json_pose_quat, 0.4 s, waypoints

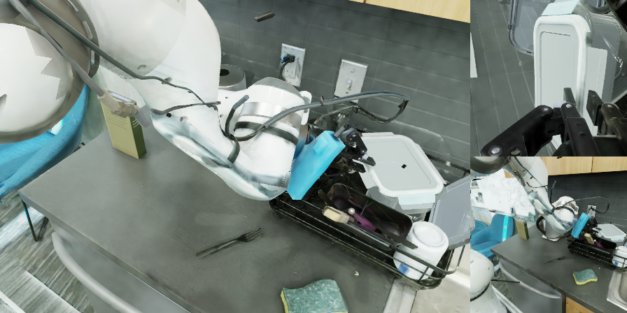R 627 -281 184, 51 -74 -44, -25 36 -90, 20. Camera 14 -340 695, 64 38 -66, 51 -86 0
{"arm": {"position": [0.627, -0.281, 0.184], "rotation": [0.158, -0.255, 0.809, -0.505], "gripper": 0.020}}

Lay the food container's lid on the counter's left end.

{"arm": {"position": [0.627, -0.280, 0.184], "rotation": [0.162, -0.253, 0.807, -0.509]}}
